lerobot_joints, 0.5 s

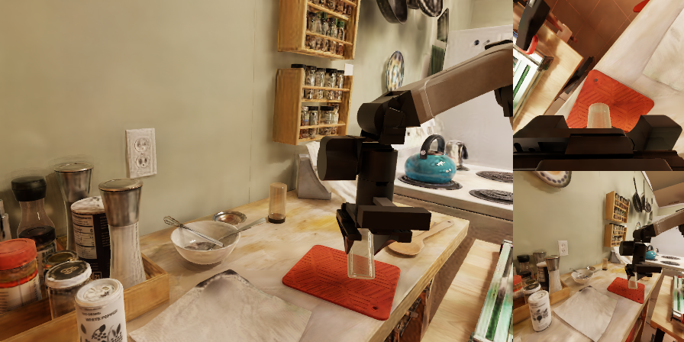R joints 47 112 87 -66 -1 -83, 271 234 67, -3 1 -100, 77 64 -2, 44. Camera 59 759 336, 66 -71 -23, -73 -68 3
{"j1.pos": 47.1, "j2.pos": 111.7, "j3.pos": 86.7, "j4.pos": -65.7, "j5.pos": -1.3, "j6.pos": -82.5, "grip.pos": 60}

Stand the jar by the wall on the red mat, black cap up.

{"j1.pos": 56.9, "j2.pos": 117.2, "j3.pos": 89.2, "j4.pos": -69.5, "j5.pos": 24.1, "j6.pos": -71.6, "grip.pos": 0}
